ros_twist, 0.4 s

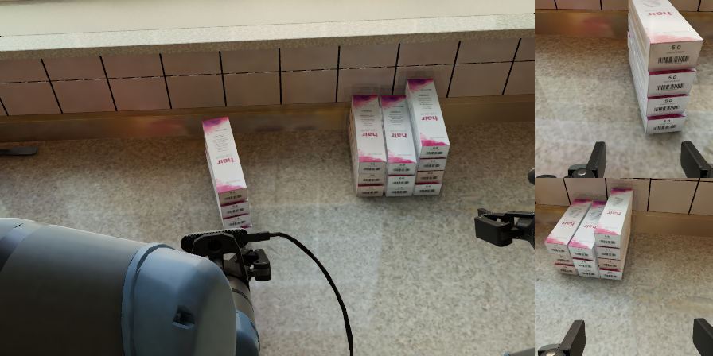R 549 -325 164, 76 12 -64, 15 -99 0, 88. L 572 91 54, 83 8 -55, 10 -99 0, 65. Camera 5 -3 897, 65 2 -76, -2 -100 -4

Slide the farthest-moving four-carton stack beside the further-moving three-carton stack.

right_twist: {linear: {x: 0.000, y: 0.000, z: 0.000}, angular: {x: 0.00, y: 0.00, z: 0.00}}
right_gripper: {position: 0.088}
left_twist: {linear: {x: 0.036, y: -0.062, z: -0.038}, angular: {x: 0.00, y: 0.00, z: 0.21}}
left_gripper: {position: 0.066}
